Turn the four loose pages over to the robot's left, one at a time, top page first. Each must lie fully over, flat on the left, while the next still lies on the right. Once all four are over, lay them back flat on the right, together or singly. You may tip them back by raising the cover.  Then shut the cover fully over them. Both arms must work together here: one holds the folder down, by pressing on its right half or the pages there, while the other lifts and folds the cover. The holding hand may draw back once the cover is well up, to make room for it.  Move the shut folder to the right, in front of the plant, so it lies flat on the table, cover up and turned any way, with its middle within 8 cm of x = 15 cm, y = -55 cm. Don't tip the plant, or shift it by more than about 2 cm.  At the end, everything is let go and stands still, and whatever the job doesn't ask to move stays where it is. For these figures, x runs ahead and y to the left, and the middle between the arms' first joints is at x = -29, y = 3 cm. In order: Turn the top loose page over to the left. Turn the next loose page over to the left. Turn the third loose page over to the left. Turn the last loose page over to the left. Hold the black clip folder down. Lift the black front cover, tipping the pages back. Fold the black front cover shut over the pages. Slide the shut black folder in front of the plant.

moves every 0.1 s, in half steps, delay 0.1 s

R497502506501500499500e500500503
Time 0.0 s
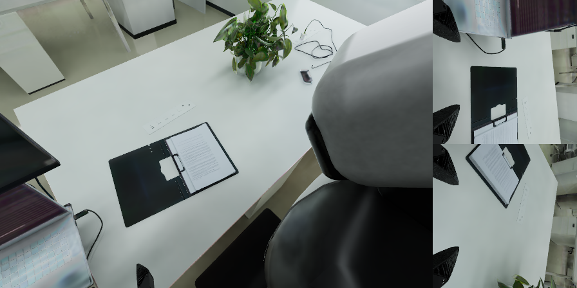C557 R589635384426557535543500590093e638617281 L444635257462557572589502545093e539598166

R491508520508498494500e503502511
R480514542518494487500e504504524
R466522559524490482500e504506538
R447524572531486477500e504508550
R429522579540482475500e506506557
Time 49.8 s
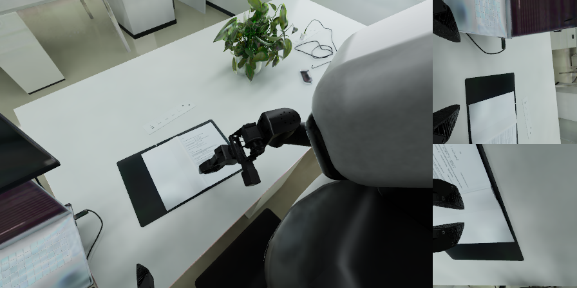C557 R492677337435575491429435472021e618618336 L444635257462557572589502545093e539598166

R595568544487508507500e578470496
R600560544489508508500e574466497
R600548544490508510500e568462497
R603540538490506507500e564460499
R599530537491506508500e555458502
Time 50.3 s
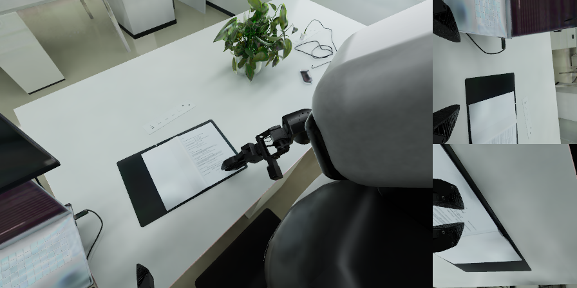C557 R515688347426566487436425483021e635609336 L444635257462557572589502545093e539598166

R593518534493506507500e549458502
R588512528494504506500e542460503
R575504527494504508500e535464504
R566502524496504507500e527468504
R555502519497502503500e521474504
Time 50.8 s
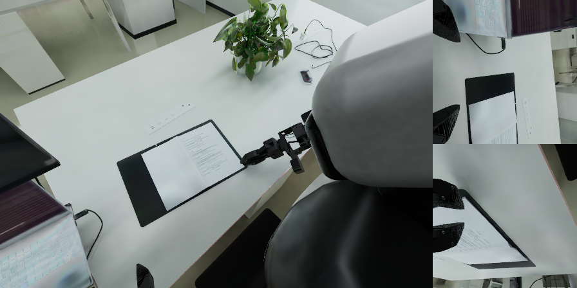C557 R533689355420558487443419489021e645600336 L444635257462557572589502545093e539598166

R540500511497500503500e514480503
R524500507e508488503
R514504503e504494499
R507502501
R504502501
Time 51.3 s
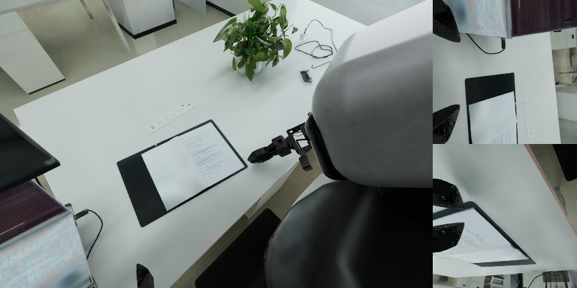C557 R538688356419557486444418490021e648597337 L444635257462557572589502545093e539598166

R503504500
R503504500
R503504500
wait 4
R494506497
R487514496
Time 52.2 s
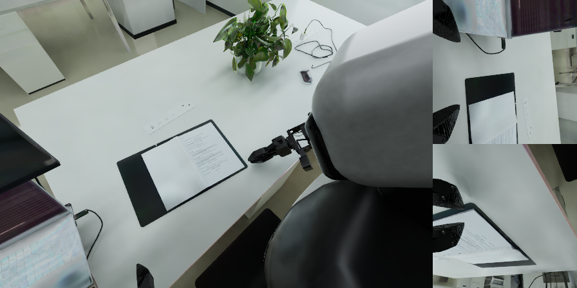C557 R538689356419557486444418490021e648597337 L444635257462557572589502545093e539598166

R484516496
R486514497
R487512499
R487510499
R489510497
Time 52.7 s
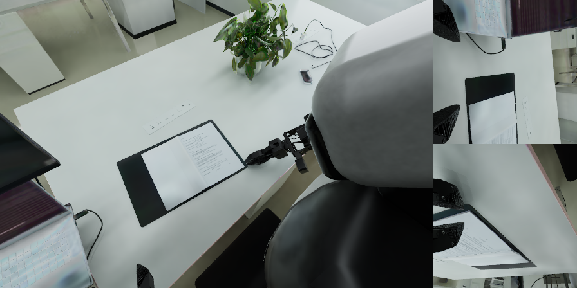C557 R535693356419557486444418490021e645601336 L444635257462557572589502545093e539598166

R490508499
R492506497
R492504500
R489502497
R486500497
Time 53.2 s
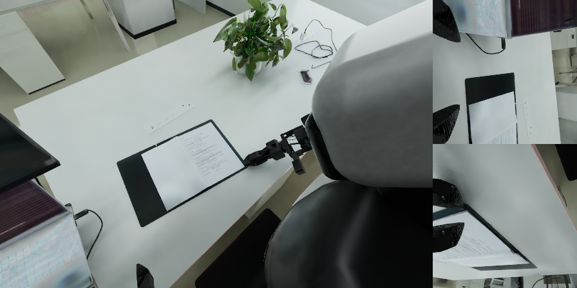C557 R533694355419557486444418490021e643603336 L444635257462557572589502545093e539598166

R486500497
R487500496
R493494499
R496488499
R490484499
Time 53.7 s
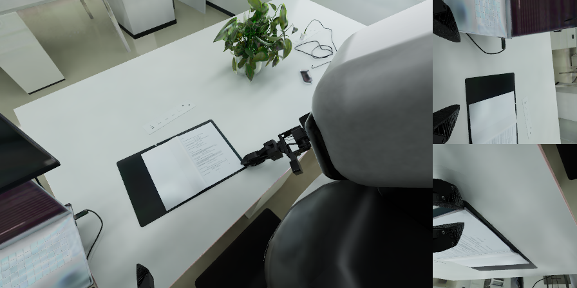C557 R531693355419557486444418490021e642604336 L444635257462557572589502545093e539598166

R487484499
R486482497504498499500
R486476497508496497500
R489472494511494497496
R490472493511494497500
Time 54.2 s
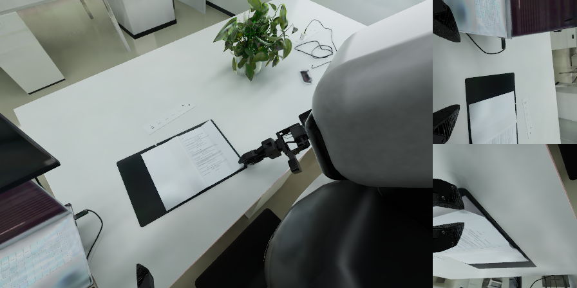C557 R528689354420559487443420485020e643602336 L444635257462557572589502545093e539598166

R493472493513492496495
R493472496514492494495
R493472496516492493495
R493472493514490494495
R493472493516490496495
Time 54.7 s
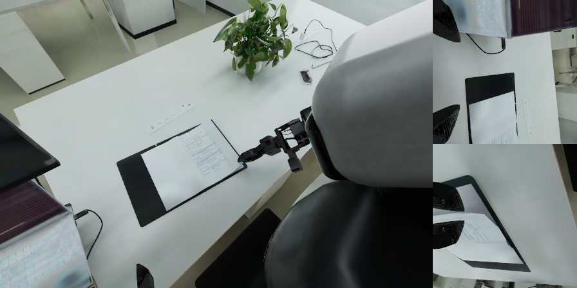C557 R526683352425565489440425471013e645599338 L444635257462557572589502545093e539598166

R496472496517490494495
R496480496508494497495
R497492497503498500495
R500498500500500500495
hold
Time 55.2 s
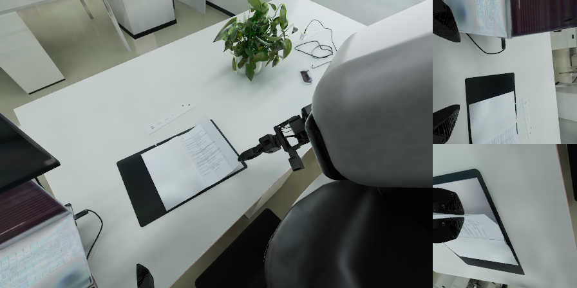C557 R526679352427567491440429464001e646597339 L444635257462557572589502545093e539598166

hold
hold
R494490497
R490480493501500499508
R486476491503500497500
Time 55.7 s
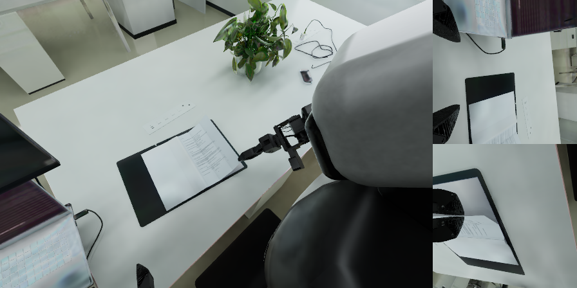C557 R525678352427568491439430464000e646597339 L444635257462557572589502545093e539598166

R486476491
R486476491501500499500
R486476491503500497500
R483476491503500497500
R482474490503498497500
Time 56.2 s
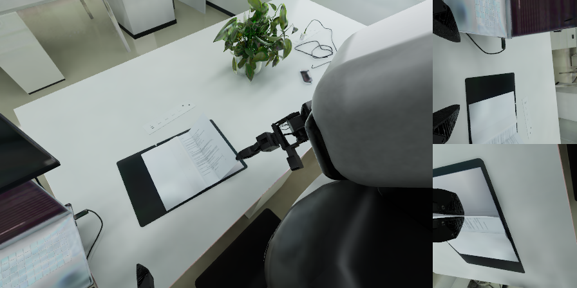C557 R522672350430571493436433462001e646597340 L444635257462557572589502545093e539598166

R482474490503500497500
R482476490
R482478490501500499500
R482480490501498496500
R479480490
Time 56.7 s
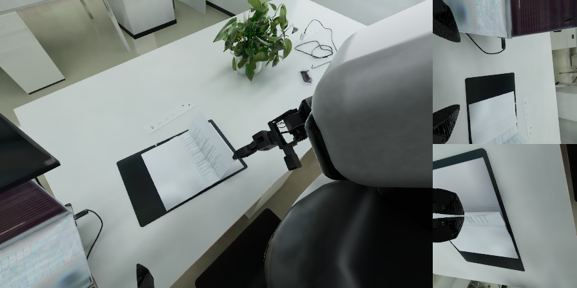C557 R519667348432573494434436461001e644599340 L444635257462557572589502545093e539598166

R477480489503500497500
R480482489
R476478487503500497500
R479482487
R475480486501500499500
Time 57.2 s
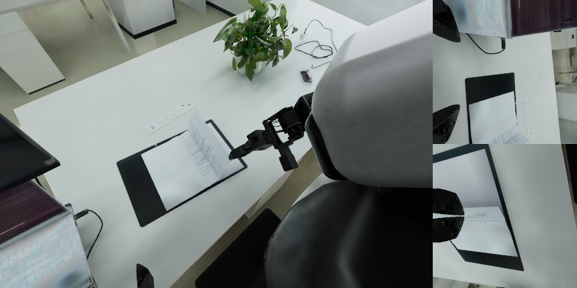C557 R514663345435576496432439459001e639602341 L444635257462557572589502545093e539598166

R476484487501500496500
R475484486503498497500
R475484486503498497500
R476486487
R475486486503500497500
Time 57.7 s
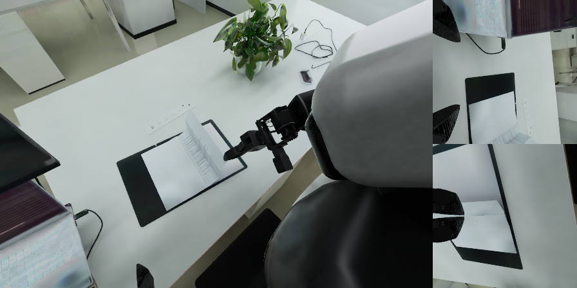C557 R509660342438578497430443458001e633607341 L444635257462557572589502545093e539598166

R476488487
R473486484503500497500
R475490486
R473488484503500497500
R476492487
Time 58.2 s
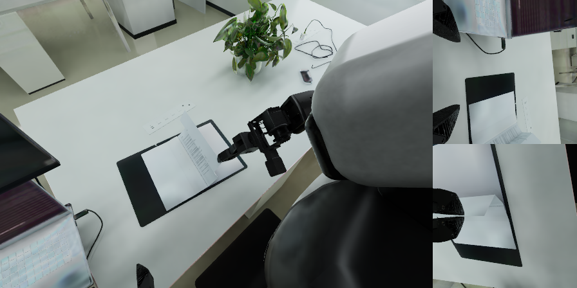C557 R504658339441581500427447457001e626612341 L444635257462557572589502545093e539598166

R475490486503498497500
R476494487
R475494486501500496500
R476496487
R473496484503500497500
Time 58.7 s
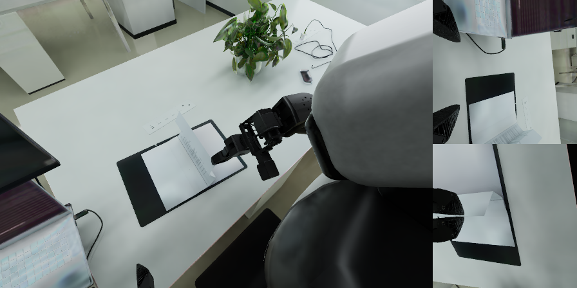C557 R498656336444583501426450456001e618615340 L444635257462557572589502545093e539598166

R476498487
R475498486503500497500
R476500487501500496500
R475498486501500496500
R475498486
